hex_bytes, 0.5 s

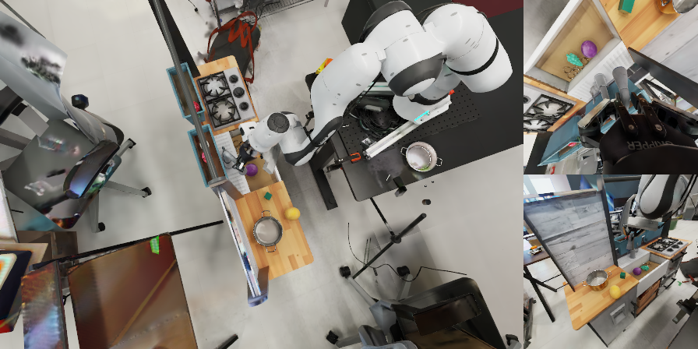R -97 1051 257, -44 88 -15, -28 -30 -91, 31. Camera 1244, 0 98 20, 100 0 0

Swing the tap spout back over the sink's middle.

7F868679A80280D3C8A5F
